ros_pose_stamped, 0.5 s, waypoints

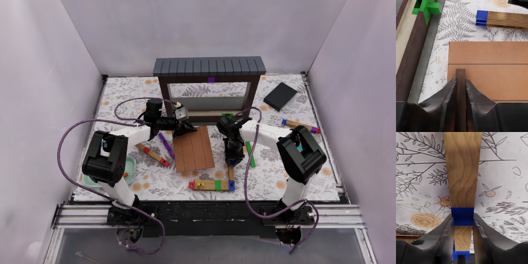R 216 -99 24, 2 6 -100, -1 -100 -6, 20. L 345 69 110, 17 -94 -31, -99 -16 -6, 11. Camera -179 23 949, 51 2 -86, 0 -100 -2
right_pose: {position: {x: 0.2155, y: -0.0994, z: 0.0243}, orientation: {x: -0.999, y: 0.006, z: -0.009, w: 0.030}}
right_gripper: {position: 0.0200}
left_pose: {position: {x: 0.3455, y: 0.0690, z: 0.1095}, orientation: {x: 0.603, y: -0.538, z: 0.463, w: 0.364}}
left_gripper: {position: 0.0110}

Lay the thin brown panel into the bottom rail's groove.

right_pose: {position: {x: 0.2126, y: -0.1036, z: 0.0181}, orientation: {x: -1.000, y: 0.005, z: -0.003, w: 0.017}}
right_gripper: {position: 0.0000}
left_pose: {position: {x: 0.3320, y: 0.0051, z: 0.0789}, orientation: {x: 0.555, y: -0.567, z: 0.433, w: 0.428}}
left_gripper: {position: 0.0000}
